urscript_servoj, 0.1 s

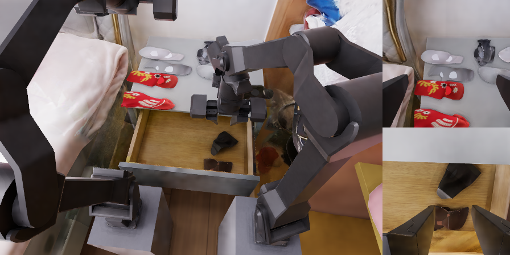R joints 23 95 53 -43 2 21, 265 -54 349, 9 0 -100, 3 -100 0, 34. L joints 0 70 74 -45 0 0, 349 161 611, 75 -1 -66, -1 -100 0, 86. Camera -108 0 879, 55 6 -84, 11 -99 0
servoj([0.3999, 1.6586, 0.9225, -0.7446, 0.0313, 0.3691]) # right
rq_move(153) # right
servoj([0.0027, 1.2185, 1.2865, -0.7881, 0.0074, 0.0045]) # left
rq_move(0) # left

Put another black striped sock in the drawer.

servoj([0.3514, 1.8004, 1.1494, -0.7107, 0.0660, 0.3150]) # right
